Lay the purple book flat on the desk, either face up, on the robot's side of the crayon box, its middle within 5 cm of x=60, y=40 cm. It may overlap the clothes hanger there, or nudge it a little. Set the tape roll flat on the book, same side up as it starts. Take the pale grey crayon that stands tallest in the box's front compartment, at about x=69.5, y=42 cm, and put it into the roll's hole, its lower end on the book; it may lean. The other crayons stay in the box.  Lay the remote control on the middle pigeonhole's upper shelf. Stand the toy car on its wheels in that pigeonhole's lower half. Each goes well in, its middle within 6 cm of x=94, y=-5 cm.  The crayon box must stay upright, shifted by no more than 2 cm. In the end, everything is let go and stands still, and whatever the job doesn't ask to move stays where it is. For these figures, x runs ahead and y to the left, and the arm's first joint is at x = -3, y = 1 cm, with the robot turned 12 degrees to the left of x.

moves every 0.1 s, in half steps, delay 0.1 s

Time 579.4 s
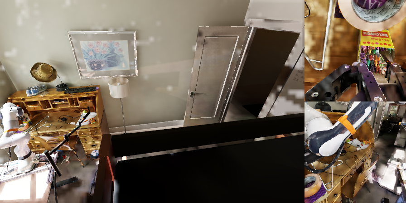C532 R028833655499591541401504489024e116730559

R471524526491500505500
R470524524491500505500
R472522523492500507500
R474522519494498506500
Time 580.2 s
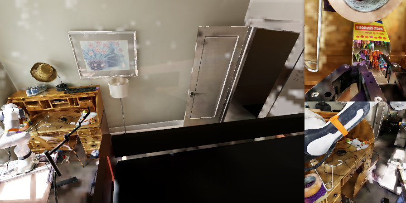C532 R025833659497592539400501491024e114736562

R489518504495496503500
R490516506
R493512504
R495506503
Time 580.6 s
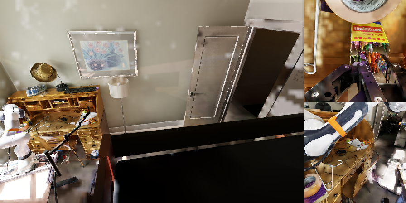C532 R024836659496593537401500490024e114738563

hold
hold
hold
hold
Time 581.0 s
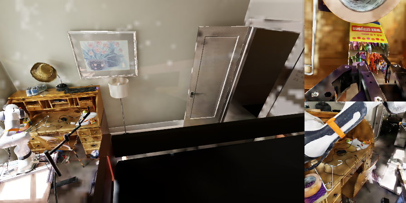C532 R023836660495593537401499489024e113739563

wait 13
R503510494501502497493
R502518492502504499493
R502522492502506499494
R503522494502508499500
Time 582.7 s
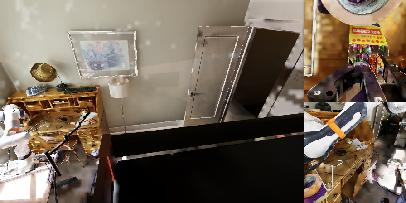C532 R023838658496593536401500489017e113739563

R501520502503508501500
R500522507503506501500
R497522511504506502500
R496524514504506502500
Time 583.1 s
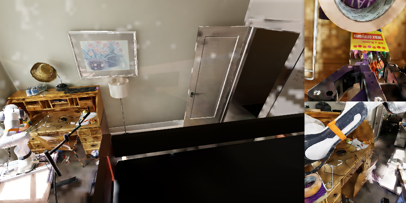C532 R024839657497594535400501490017e113739563

R494522513504506502500
R491518512504504502500
R489512513504504502500
R489510513505504504500
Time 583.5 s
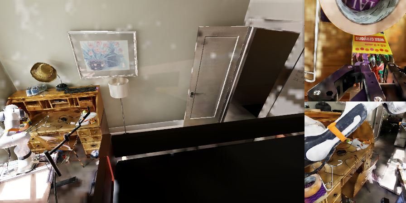C532 R025841657498594535400501491017e113740563

R489510513506504503500
R489510513506504503500
R491508512504504502500
R493506511
